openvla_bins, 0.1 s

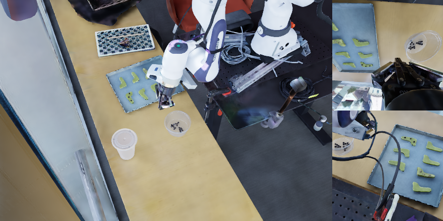R -20 -17 1434, -18 62 76, 46 74 -50, 6. Camera 1241, 0 -58 -82

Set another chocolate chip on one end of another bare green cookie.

114 113 142 132 134 123 0
